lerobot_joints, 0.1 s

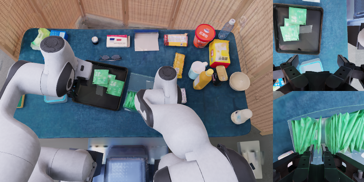R joints -27 -13 48 -157 14 146 157, 365 -134 116, -2 -4 -100, 24 97 -4, 17. L joints 0 -40 -1 -153 1 112 45, 329 250 300, -2 3 -100, -100 2 2, 85. Camera 43 -30 1143, 33 2 -94, 12 -99 2
{"right_j1.pos": -27.1, "right_j2.pos": -12.8, "right_j3.pos": 48.2, "right_j4.pos": -157.3, "right_j5.pos": 14.2, "right_j6.pos": 146.2, "right_j7.pos": 157.5, "right_grip.pos": 20, "left_j1.pos": 0.4, "left_j2.pos": -40.0, "left_j3.pos": -1.0, "left_j4.pos": -152.7, "left_j5.pos": 0.9, "left_j6.pos": 111.7, "left_j7.pos": 45.1, "left_grip.pos": 100}

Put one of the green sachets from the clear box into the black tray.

{"right_j1.pos": -32.3, "right_j2.pos": -10.3, "right_j3.pos": 53.3, "right_j4.pos": -157.3, "right_j5.pos": 13.0, "right_j6.pos": 149.2, "right_j7.pos": 158.8, "right_grip.pos": 20, "left_j1.pos": 0.4, "left_j2.pos": -40.0, "left_j3.pos": -1.0, "left_j4.pos": -152.7, "left_j5.pos": 0.9, "left_j6.pos": 111.7, "left_j7.pos": 45.1, "left_grip.pos": 100}
